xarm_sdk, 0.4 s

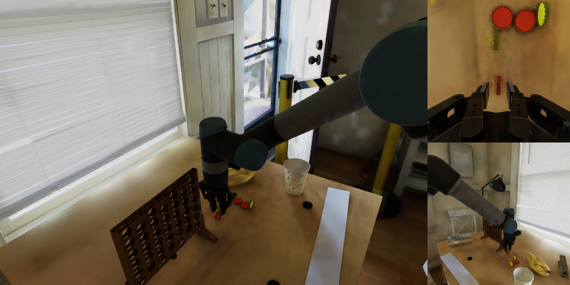R 723 -80 46, 0 0 -100, -99 17 0, 26. Camera 402 486 633, 43 -77 -47, -88 -46 -6
arm.set_servo_cartesian([723.0, -80.2, 46.2, -179.8, -0.1, -99.6])
arm.set_gripper_position(260)

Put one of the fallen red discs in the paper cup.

arm.set_servo_cartesian([722.2, -80.1, 36.9, -179.8, -0.1, -99.6])
arm.set_gripper_position(259)
